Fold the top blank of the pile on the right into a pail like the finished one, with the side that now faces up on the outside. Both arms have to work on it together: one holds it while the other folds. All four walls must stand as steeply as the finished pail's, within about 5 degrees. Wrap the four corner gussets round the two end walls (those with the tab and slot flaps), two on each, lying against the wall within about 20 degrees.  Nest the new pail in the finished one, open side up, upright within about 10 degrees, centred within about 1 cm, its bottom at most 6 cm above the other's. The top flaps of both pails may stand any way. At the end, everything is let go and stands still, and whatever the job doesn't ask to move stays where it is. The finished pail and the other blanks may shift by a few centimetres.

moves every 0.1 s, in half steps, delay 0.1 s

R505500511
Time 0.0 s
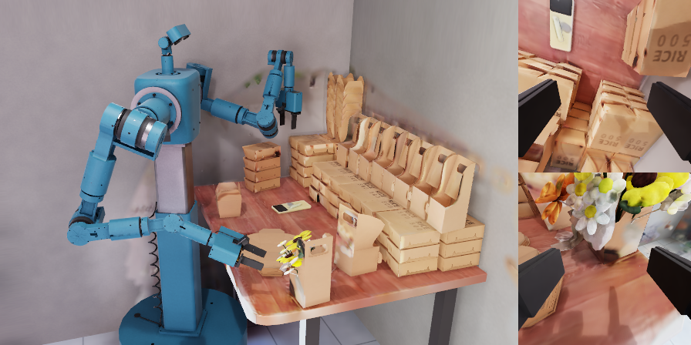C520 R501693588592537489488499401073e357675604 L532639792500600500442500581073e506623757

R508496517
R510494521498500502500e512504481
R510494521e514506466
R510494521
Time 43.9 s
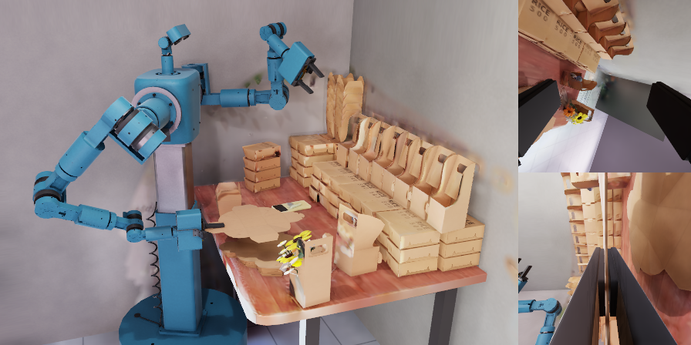C520 R467692645597500524499600503002e332653607 L553578713561558446543418462073e520605776

R519480508
R517480508
R517480510
R513488507
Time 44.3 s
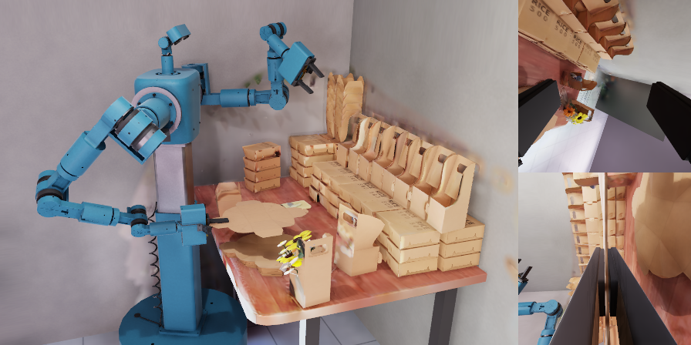C520 R471688647597500524499600503002e332653611 L553578713561558446543418462073e520605776

R515488504
R517482508502500502499
R517480508
R519480508
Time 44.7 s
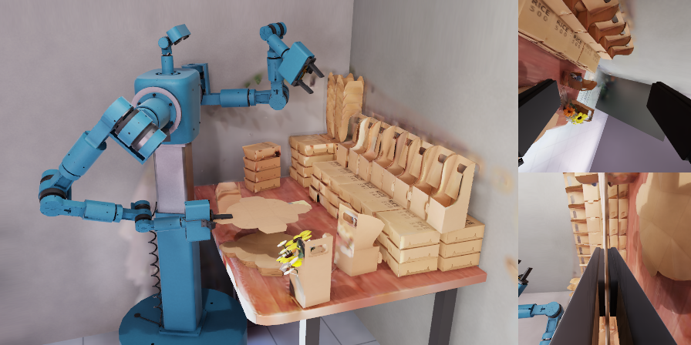C520 R475685649597500525498600504002e333654614 L553578713561558446543418462073e520605776

R519480508
R519480508
R519480510
R513486507
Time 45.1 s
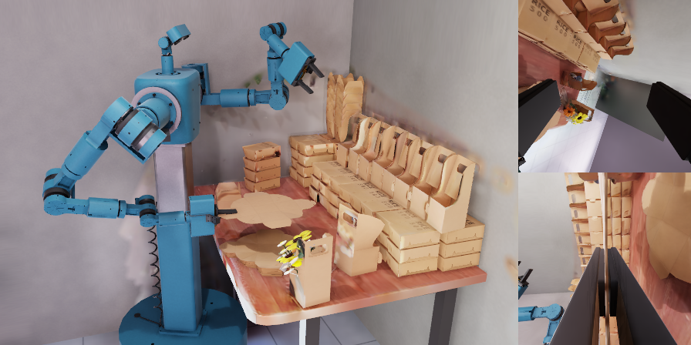C520 R479681651597501525498600504002e334655618 L553578713561558446543418462073e520605776

R513486505
R517484506
R519480508
R519480508
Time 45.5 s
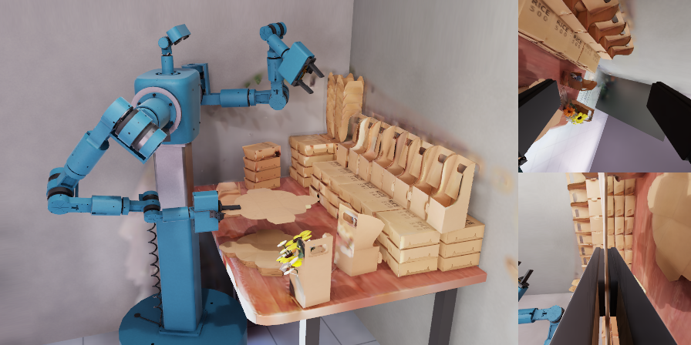C520 R482677653597501525498600504002e336656622 L553578713561558446543418462073e520605776

R519480508
R519480510502502500499
R519480510
R513486505
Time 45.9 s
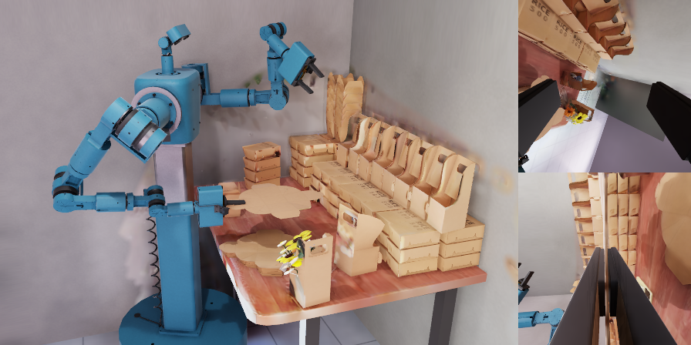C520 R486673655597500524498600505002e338657627 L553578713561558446543418462073e520605776

R515488504502498500499
R519486508
R521482508502498500499
R521482508504498502499
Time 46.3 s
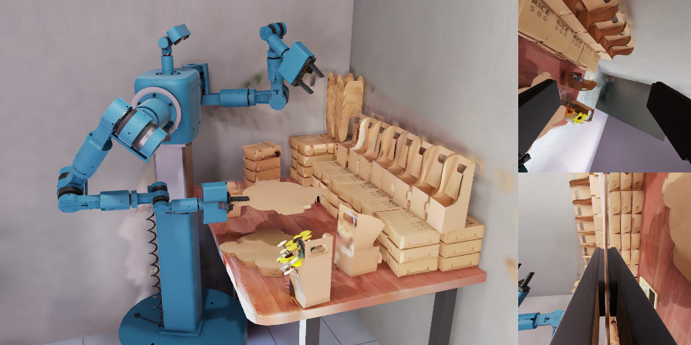C520 R489671656597501525498600506002e341659630 L553578713561558446543418462073e520605776

R521482506
R521482506502498500499
R523482508502496502499
R515488504
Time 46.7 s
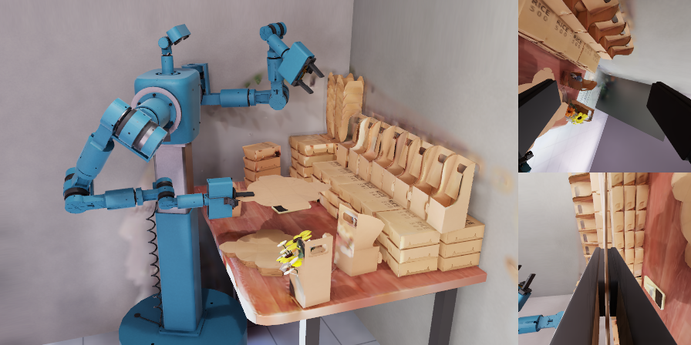C520 R494667658596501527497600508002e345661634 L553578713561558446543418462073e520605776

R517490504
R523492508502498500499
R525488505504498502499e528524495
R525488505504498502499e529524493
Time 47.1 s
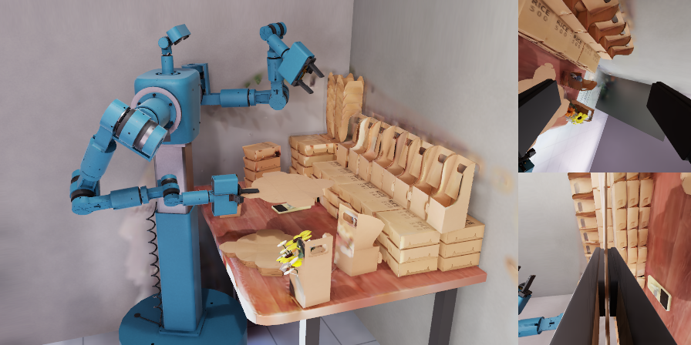C520 R498664659596501528496599510002e350664636 L553578713561558446543418462073e520605776

R525490509
R525490507502496500499
R525488507
R519490504
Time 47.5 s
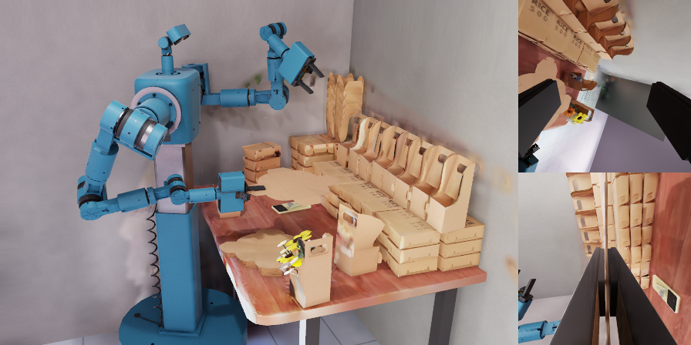C520 R504663661595501531495599511002e356669636 L553578713561558446543418462073e520605776

R517490504502498502499
R521488506504496504499e532524484
R523484506504496502499e536528478
R523486508502494500499
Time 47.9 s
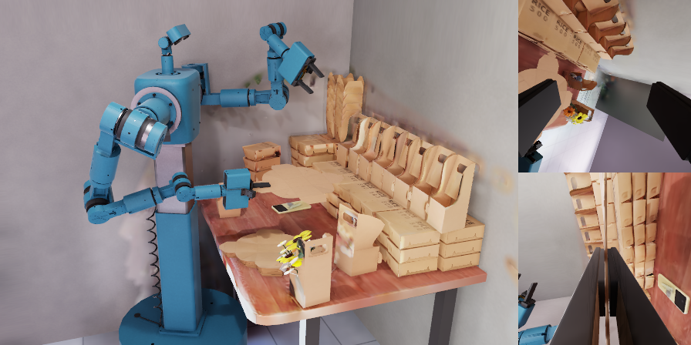C520 R508660662595502533493599514002e362672635 L553578713561558446543418462073e520605776

R525484507
R525484507502496502499
R523486508504496502499e542524477
R515488504e529518473
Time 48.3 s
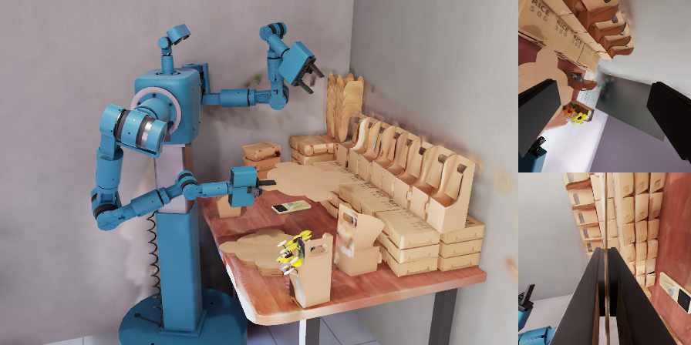C520 R513657664593503536491598516002e370677633 L553578713561558446543418462073e520605776

R515490504500496502499
R519484506504494504499
R521478506504494502499
R521480508504496502499
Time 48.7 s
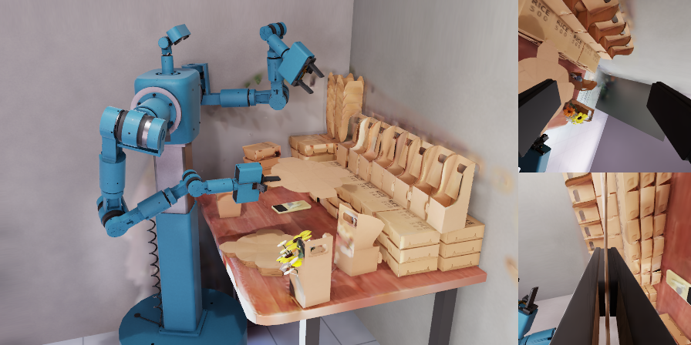C520 R517655665592503539489598518002e378681628 L553578713561558446543418462073e520605776

R521480506504496502499e548520464
R521482506504494502499e553522452
R521482508502494500499
R515486504
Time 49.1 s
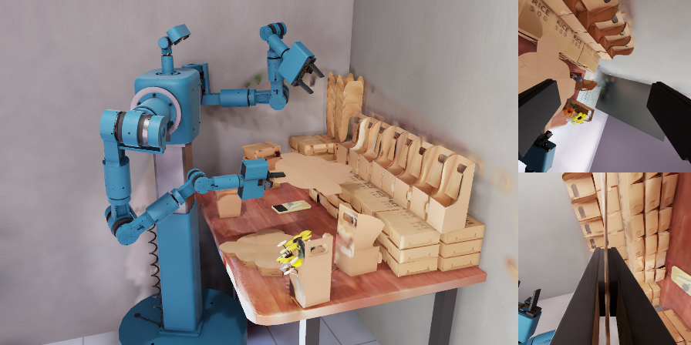C520 R521651667590504543486597520002e388685621 L553578713561558446543418462073e520605776

R510484503504496502499e539510468
R513480505504494504499e551512454
R517478504502494502499
R517474506506492501499
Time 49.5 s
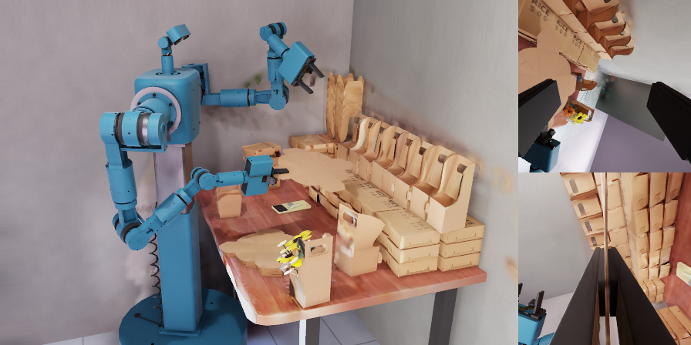C520 R524648668589505546484596522002e397687616 L553578713561558446543418462073e520605776

R517476504506492501499
R517476504504494502499
R515476504504494504499e555500468
R510482503e542500465
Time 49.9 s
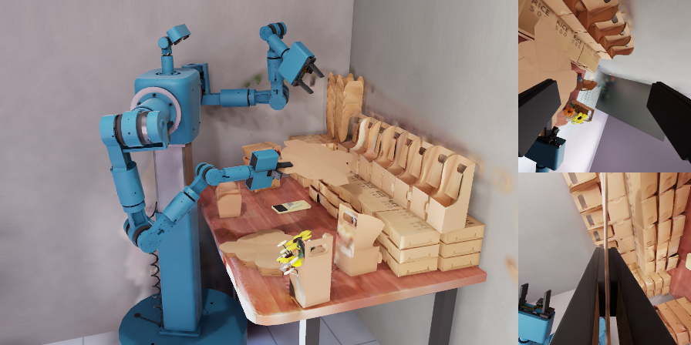C520 R528643670586504551480594526002e407687612 L553578713561558446543418462073e520605776

R514488500502496500499
R522486500504494502499
R524484499504496502499
R524484499504496502499
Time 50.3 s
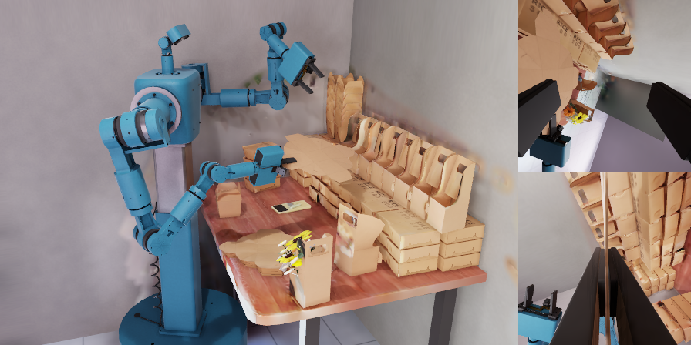C520 R531639670584503555478593528002e416687606 L553578713561558446543418462073e520605776

R524484499504494504499e547492473
R524484497504494502499
R524484497502496502499
R516492498
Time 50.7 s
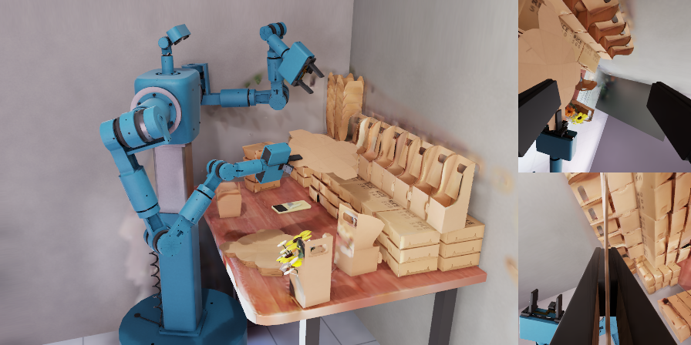C520 R536636670581503558475592530002e425685602 L553578713561558446543418462073e520605776

R516488500504496500499
R522486500504494502499
R526486497504496504499
R524484497504496502499
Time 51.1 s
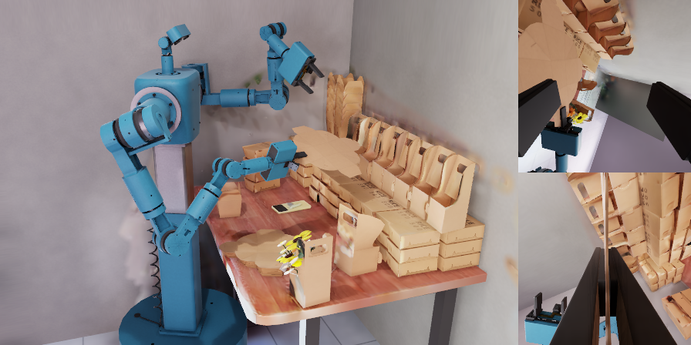C520 R540633670579503561472591532002e432683598 L553578713561558446543418462073e520605776

R524486497504494502499
R524486499504494502499
R524486497502496502499
R516490498
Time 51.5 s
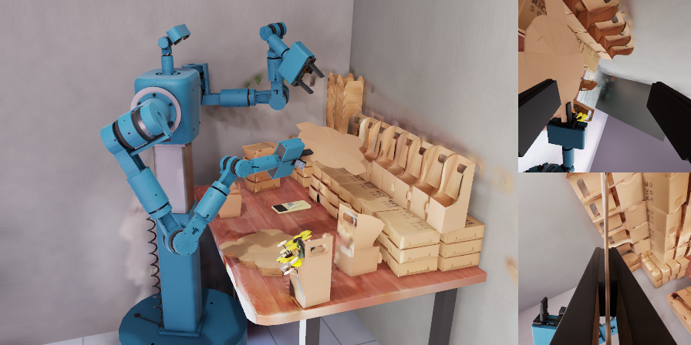C520 R545631670576502564469589533002e439681595 L553578713561558446543418462073e520605776

R516488498504496502499
R522488500506494503499
R526486497504496502499
R524484499502496502499
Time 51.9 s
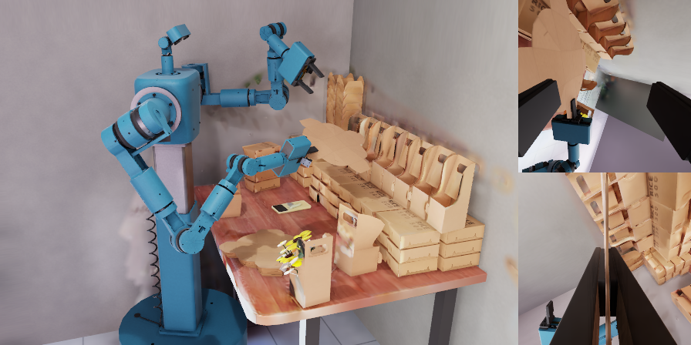C520 R549628670574502567466587535002e445678591 L553578713561558446543418462073e520605776

R524486499502496504499
R524486497504496502499
R522486498504494502499
R516490498
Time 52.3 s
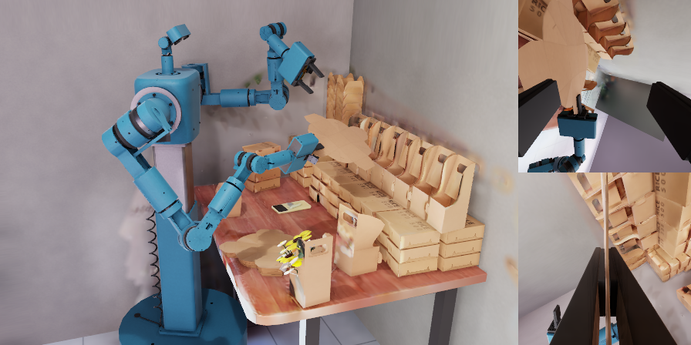C520 R554625670572501570463585536002e451674589 L553578713561558446543418462073e520605776

R516490498502498502499
R516490498
R516490498502496502499
R514492500
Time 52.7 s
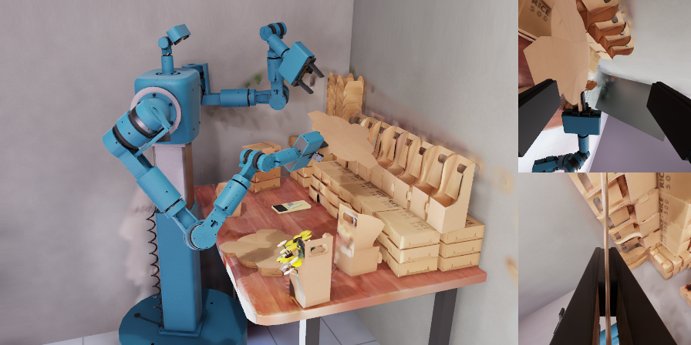C520 R558623670570501572461584537002e455671586 L553578713561558446543418462073e520605776

R512492499502498500499e510494499
R510492499
R510494499502498502499
R508494501
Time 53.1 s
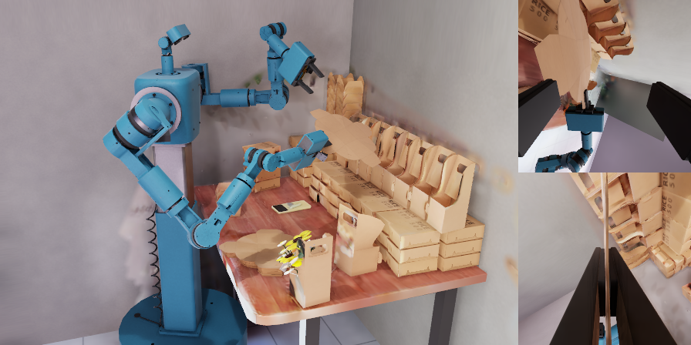C520 R560622669568501573460583537002e458669585 L553578713561558446543418462073e520605776

R508494499502498500499
R508496499
R508498499
R506496499500498502499
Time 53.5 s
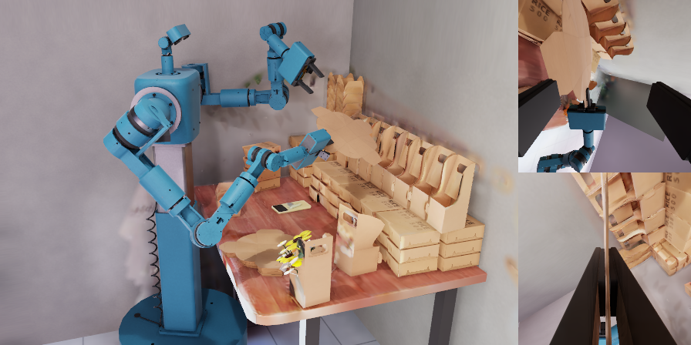C520 R562621670567500574459583538002e460668584 L553578713561558446543418462073e520605776

R504496500
R506496499
R504498500
R504498500502498500499
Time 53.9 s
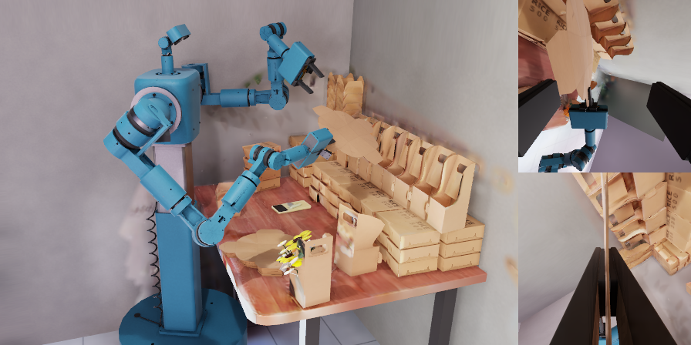C520 R563620669567500574458582538002e461666583 L553578713561558446543418462073e520605776

R504498500
R504498500
R504498500
R504496500
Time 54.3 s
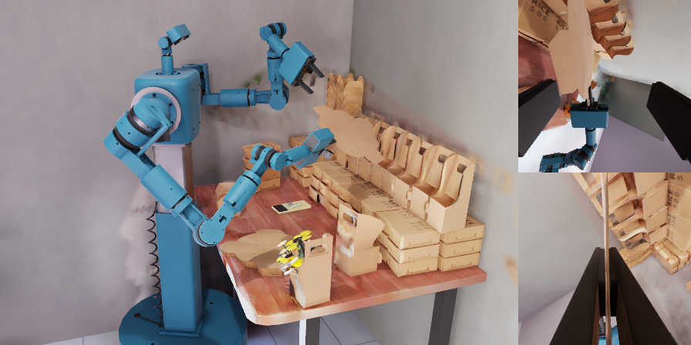C520 R564620669566499575458582538002e462666583 L553578713561558446543418462073e520605776

R504496500502498502499
R504498500
R504498500
R504498502
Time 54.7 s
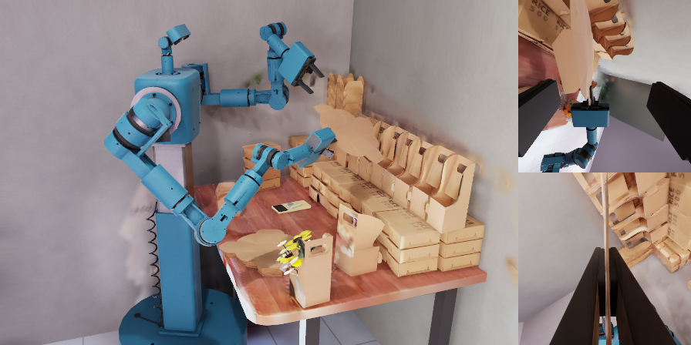C520 R565619669566499575456581539002e463665582 L553578713561558446543418462073e520605776

hold
hold
hold
hold
R500500498 L498512500500500500478
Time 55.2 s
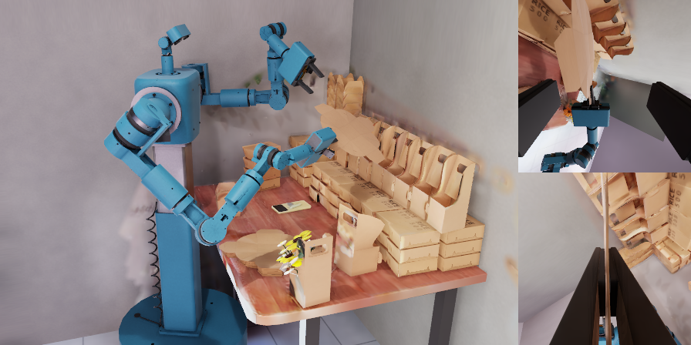C520 R565619669566499575457581539002e463664582 L553578713561558446543418462073e520605776

R498498498 L498526500500500500478
L498530500500500500489
R498500498 L498528502
L500520502
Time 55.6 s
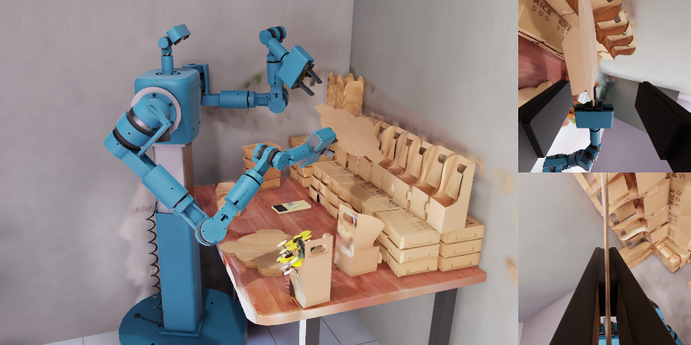C520 R565619669566499575457581539002e463664582 L553583713561557446543418462052e519609776

R498500498 L504520498
L506526495
R498500498 L505528493
R498498498500502502499 L507526493
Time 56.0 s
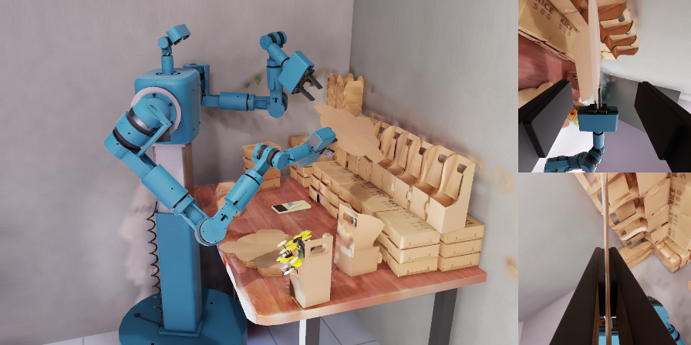C520 R565619669566499575457582539002e463664582 L554587713561557445543418462052e519614777

L506524495
R498498500 L509522493
R498500498 L515520488
L515518488
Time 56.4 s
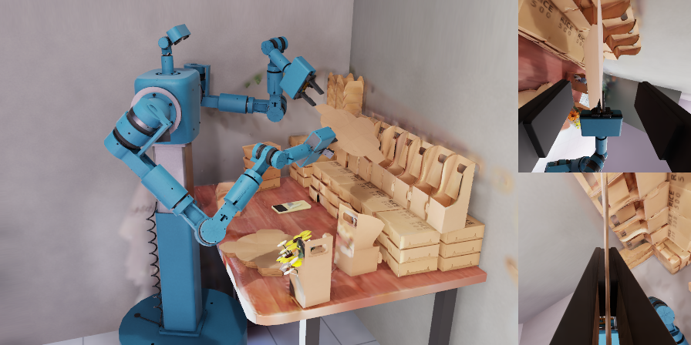C520 R565618668567500575457581539002e463665582 L555592711561557445543418462052e518619778

R498500498 L513518489
L513518489
L513518489
R498500498 L511516491
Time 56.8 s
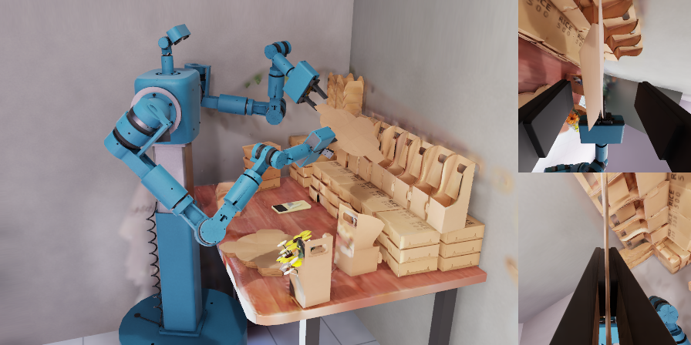C520 R565618668566500575457581539002e463665582 L559596709562557446543418462052e517622778

L507512493
R498498500498500500499 L507510493
R498498500 L509508493
R498498498 L507508493
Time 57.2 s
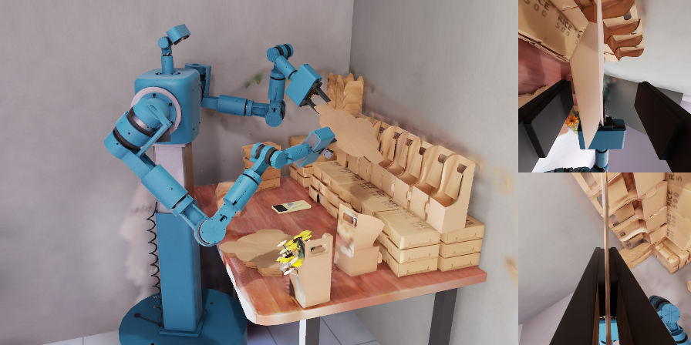C520 R564619668566500575456581538002e462665582 L561598707562557446543418462052e516624778

L505508493
R498500498 L505508493
L506508495
L506506495
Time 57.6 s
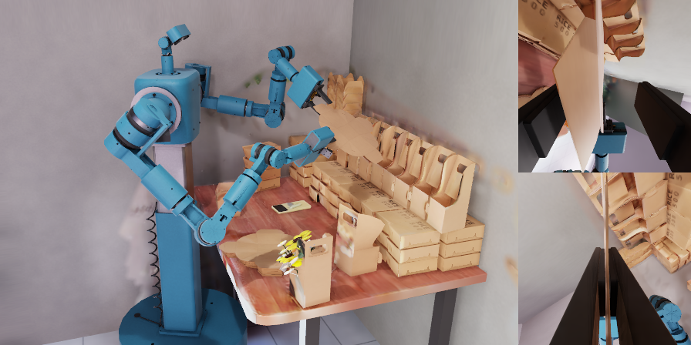C520 R564618668566500575456581538002e462665582 L562600706562557446543418462052e516625777

L504504498
R498500498500502502499 L504504498
L504504496
L504504496
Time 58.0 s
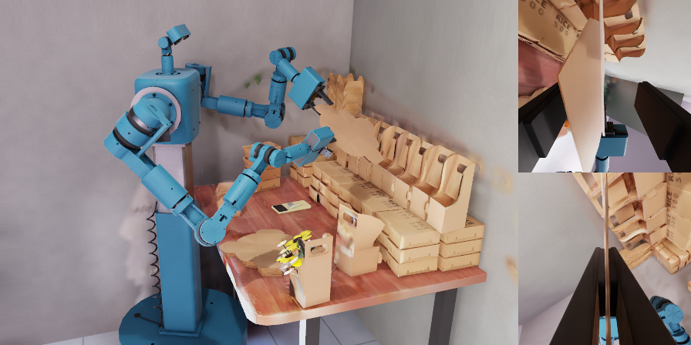C520 R564618667567501574456581539002e462665582 L563601705562557446543418462052e515625777

L504504498
R498500498 L502504498
L502502498
L504502498
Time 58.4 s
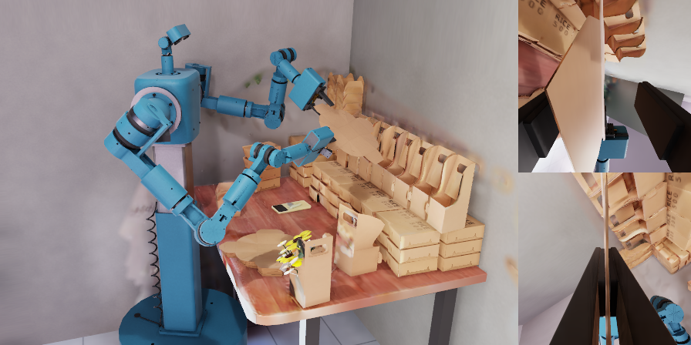C520 R564618667567501574456581539002e462665582 L564601704561557446543418462052e515626777

L504504498
L502504498
L502504498
R498498498 L504502498
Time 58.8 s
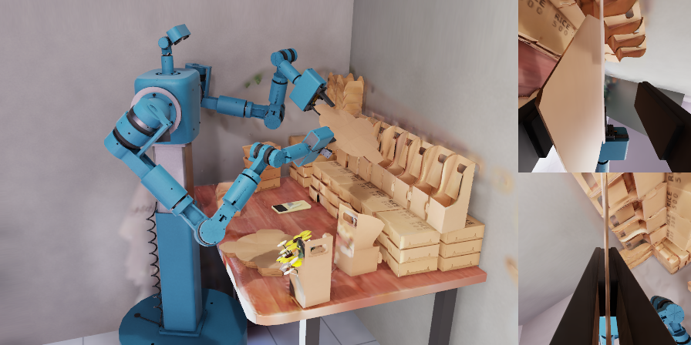C520 R564618667567501574456581539002e462665582 L565602704562557446543418462052e515626777

L504502496
L502504496
L502504498
hold
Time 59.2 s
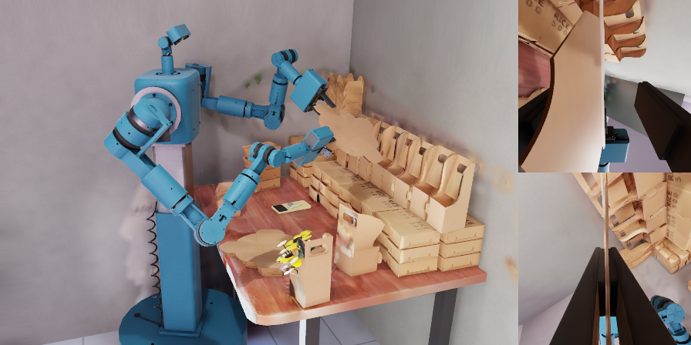C520 R563618667567501574456581539002e462665582 L565602703561557446543418462052e515627777

hold
hold
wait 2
L500500500500500500460
L500500500500500500460
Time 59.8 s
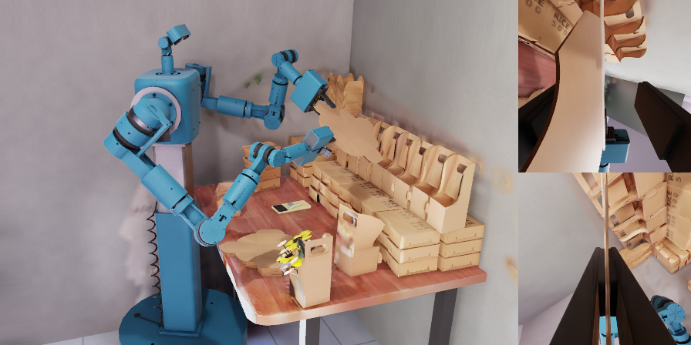C520 R563618667567501574456581539002e462665582 L565603703561557446543418462045e515627777

L500500500500500500462
L500500500500500500477
L500500500500500500493
hold
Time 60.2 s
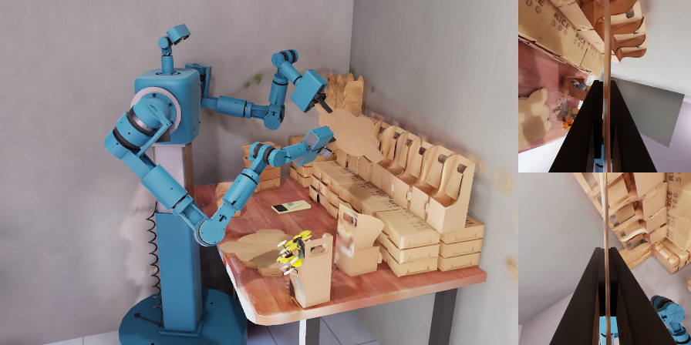C520 R563618667567501574456581538002e462665582 L565603703561557446543418463002e515627777

hold
hold
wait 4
R500500500500500500520
R500500500500500500520
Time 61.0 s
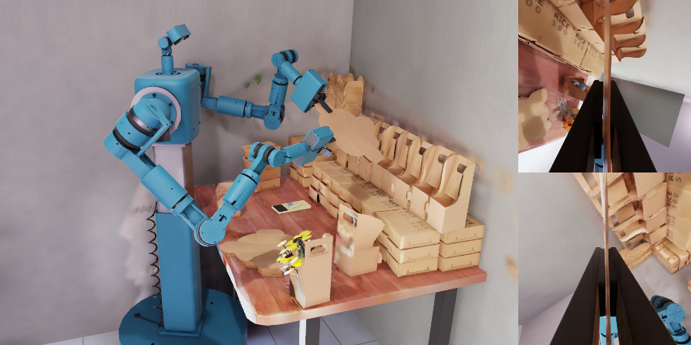C520 R563618667567501574456581539006e462665582 L565603703561557446543418462002e515627777

R500500500498500500510
hold
hold
hold
